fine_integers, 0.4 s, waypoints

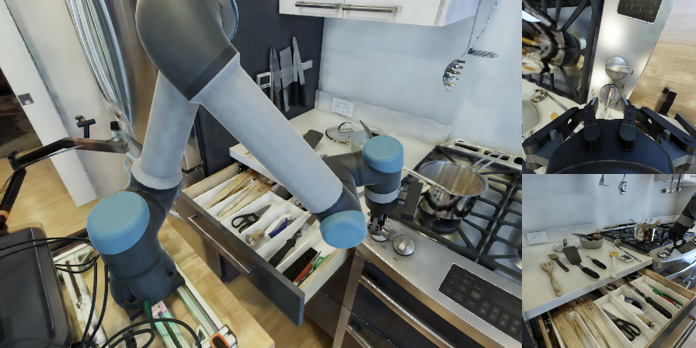R 533 -320 73, 36 0 -93, -91 -24 -35, 46. Camera -68 -505 632, 55 60 -58, 72 -69 -3
53334,-31963,7287,-22686,17793,-4245,4594

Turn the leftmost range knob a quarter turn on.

52313,-32011,10017,-22698,17764,-4254,8006
